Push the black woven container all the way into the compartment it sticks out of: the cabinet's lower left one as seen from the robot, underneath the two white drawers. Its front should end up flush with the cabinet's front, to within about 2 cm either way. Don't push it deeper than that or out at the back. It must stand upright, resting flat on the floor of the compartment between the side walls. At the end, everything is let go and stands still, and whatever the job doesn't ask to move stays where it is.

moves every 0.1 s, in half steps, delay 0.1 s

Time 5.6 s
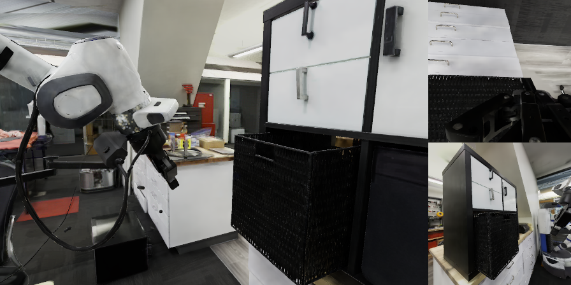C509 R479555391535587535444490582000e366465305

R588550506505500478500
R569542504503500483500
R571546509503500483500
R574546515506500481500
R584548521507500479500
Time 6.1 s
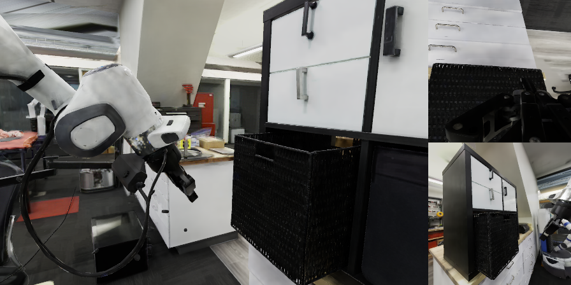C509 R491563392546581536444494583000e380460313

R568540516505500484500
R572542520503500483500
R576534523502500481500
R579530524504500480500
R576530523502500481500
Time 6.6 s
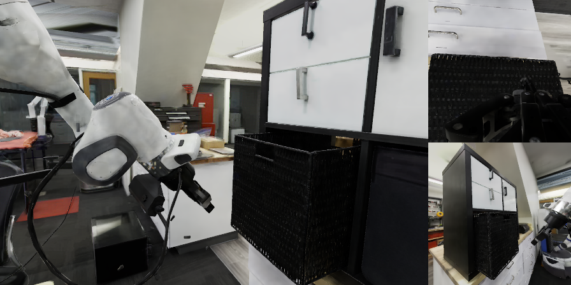C509 R502571395553575539445496583000e398458320

R561522519501502484500
R552514519503502487500
R544508521503502487500
R541504520504502489500
R537502517503502492500
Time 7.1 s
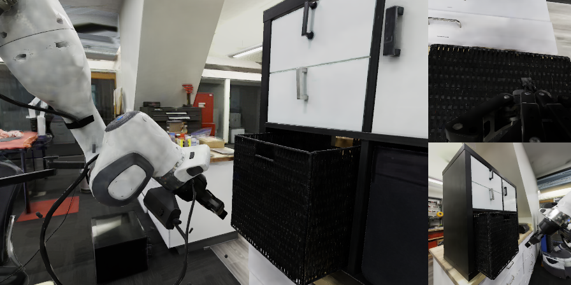C509 R510575397558571539445500583000e409460329

R533502517503502492500
R532500515503502492500
R532500515505502491500
R529502514505502491500
R525500510504502494500
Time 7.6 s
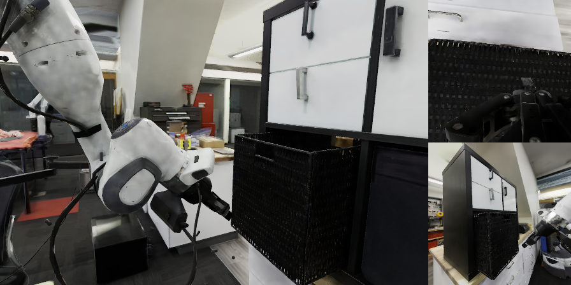C509 R513576398561569539445501584000e412461334

R520498508
R516494505
R513490505
R513488505
R511488504
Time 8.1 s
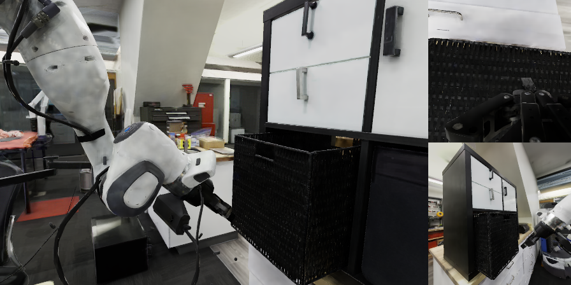C509 R514577399562569539446501584000e413462337

R511492504
R507496501
R503500501
R503500501
hold
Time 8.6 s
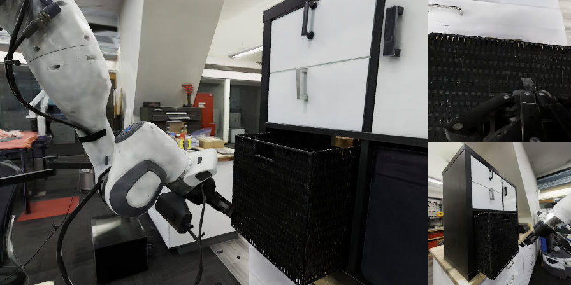C509 R515576399562568539446501584000e414462337

hold
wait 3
R525494510
R553488521
R556488519
R571494521496504502500
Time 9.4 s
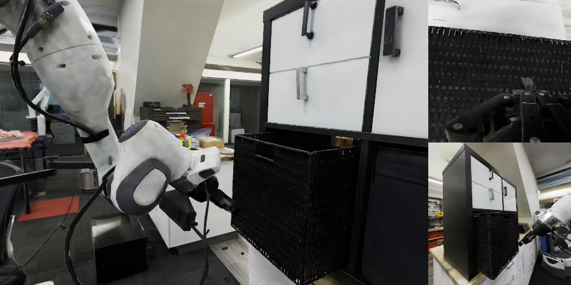C509 R519574402563566541445500584000e415463339

R576498527496506502500
R569502531497504504500
R562504530
R555508526
R551508522
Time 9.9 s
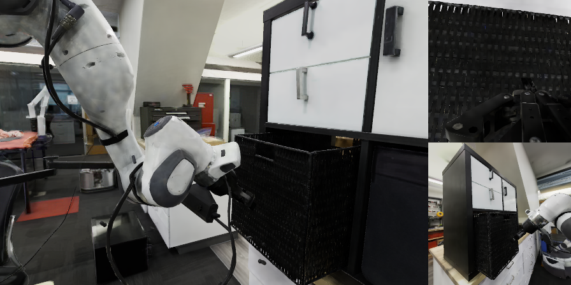C509 R530573406564566540446501584000e420466343

R554506524
R559506529
R573504535
R585502541496504502500
R593502544
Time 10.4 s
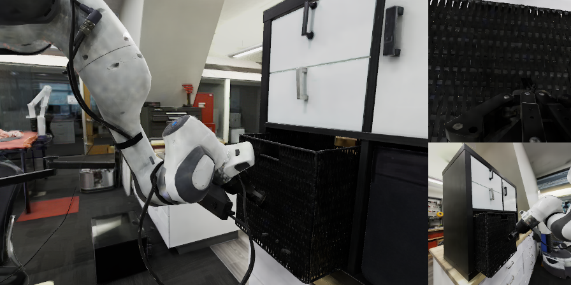C509 R538573410563567540446500584000e426469345

R595502549
R595502549
R589502545
R577500538
R567500532
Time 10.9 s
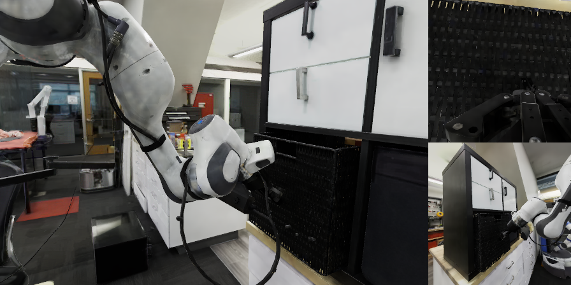C509 R551574417563567539447501585000e434474347

R556500528
R548498525
R543496524
R537496520
R533496517
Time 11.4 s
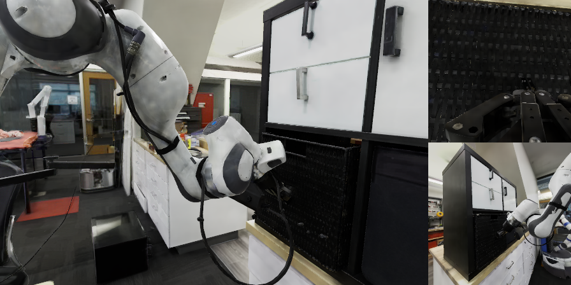C509 R558574420563567539447501585000e440478347

R533496517498502501500
R532496515
R527496514
R524496513
R521496512
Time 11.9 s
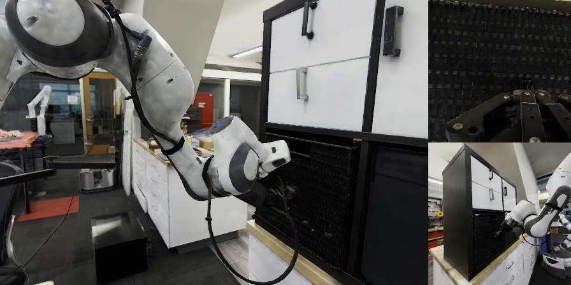C509 R561574422563567538448501585000e442479348

R518496509
R515496508
R512496507
R512496507
R512496507
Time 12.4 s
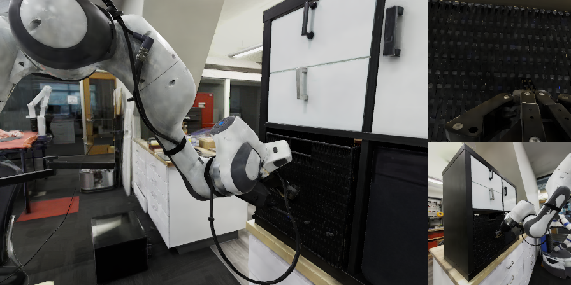C509 R562574422563567538448501585000e442480348

R512496505
R509496505
R506496504
R504496503
hold
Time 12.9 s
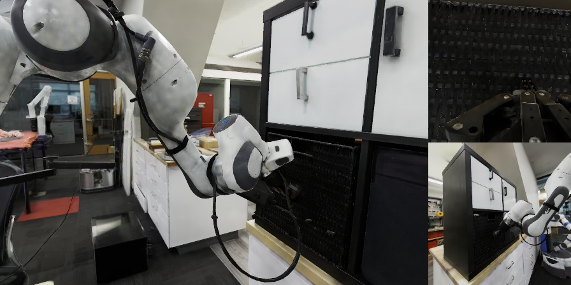C509 R563574423563568537448501586000e443480348

hold
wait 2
R479492488
R457484476
R425460461500500500540
R392436444500500500540
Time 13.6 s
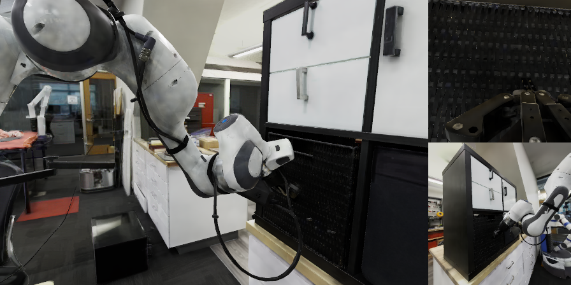C509 R562572422564568537448502585007e439477346

R381426438500500500540
R377426436501500502540
R399450445502500504540
R422476456502500504540
R443498466500500504540
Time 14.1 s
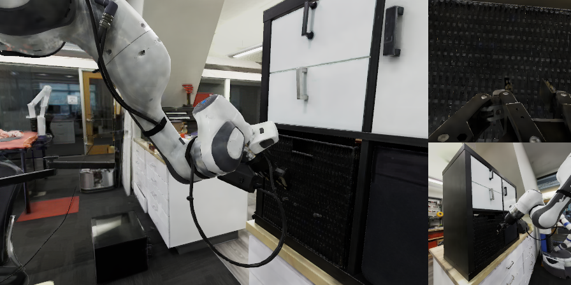C509 R551560417564566538448502585047e430470342

R456510475500500504540
R465510479499500503532
R468508480499500503524
R471504483499500503515
R477502489501500502506
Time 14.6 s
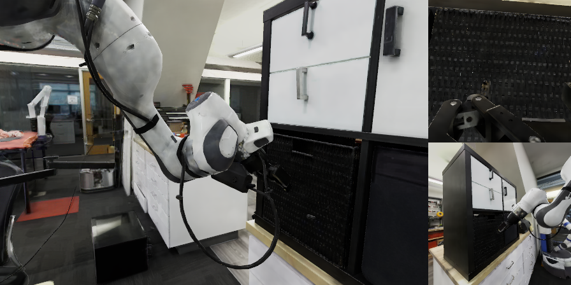C509 R547561415563568537448501585089e427468340

R483500493
R492502497
hold
R504502503
R507502505
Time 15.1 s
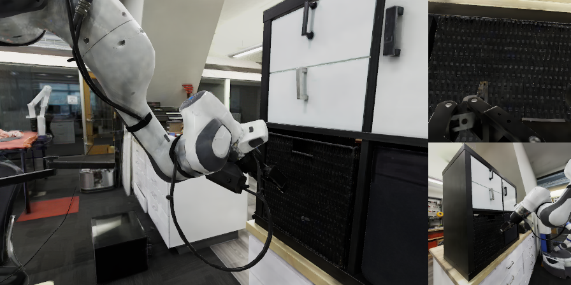C509 R544561413563568538448501585088e425467339

R507502505
R507502505
R506502504
R506502504
R506502504
R506502504
R506502504
R506500504
R506500504
R505498502
hold
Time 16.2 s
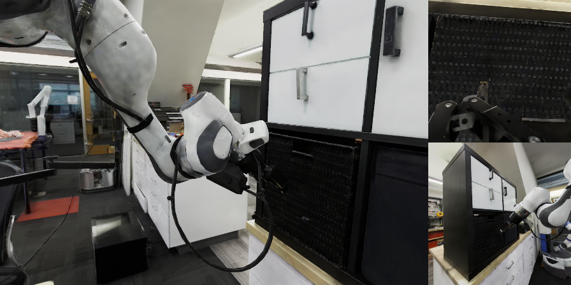C509 R545561414563568538448501585088e425467339

hold
hold
hold
hold
hold
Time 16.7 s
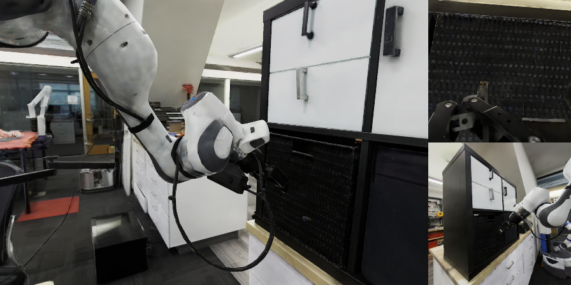C509 R545561414563568538448501585088e426467339

done
